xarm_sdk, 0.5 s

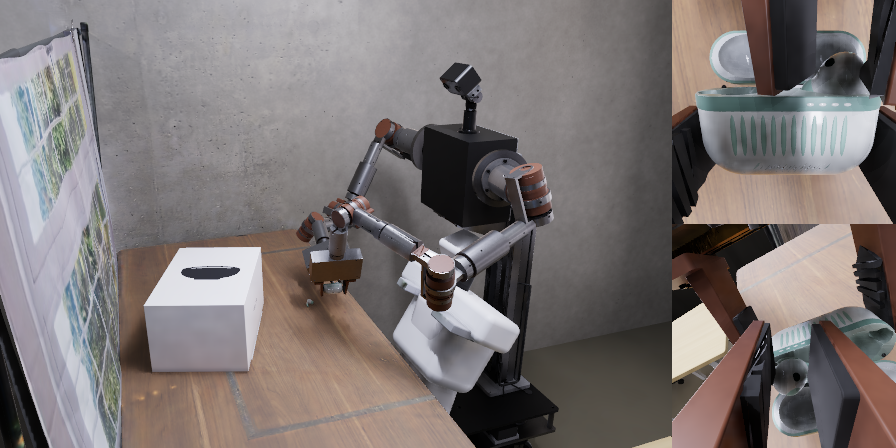R 475 141 145, 11 93 -35, 89 -25 -38, 14. L 492 173 127, -6 -38 -92, -99 17 0, 61. Camera 1037 1672 915, -33 -88 -34, -94 35 0
right.set_servo_cartesian([475.4, 141.0, 145.4, -132.7, -58.7, 31.2])
right.set_gripper_position(169)
left.set_servo_cartesian([491.8, 173.1, 127.1, 180.0, -22.6, -99.7])
left.set_gripper_position(726)

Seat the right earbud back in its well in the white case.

right.set_servo_cartesian([475.5, 140.9, 145.3, -132.7, -58.7, 31.2])
right.set_gripper_position(346)
left.set_servo_cartesian([489.9, 165.0, 133.3, 180.6, -22.8, -99.8])
left.set_gripper_position(590)
